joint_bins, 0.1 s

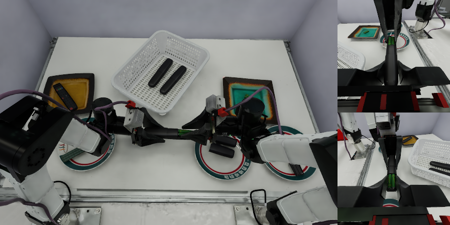R joints 20 92 24 55 -64 -8, 245 -56 126, 9 99 -10, 99 -10 -8, 25. L joints -23 113 31 70 71 10, 251 19 90, -10 -99 -6, -100 10 0, 35. Camera 1 5 707, 47 -1 -88, -2 -100 1

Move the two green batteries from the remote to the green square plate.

128 129 128 129 128 128 68 128 128 128 128 128 128 0
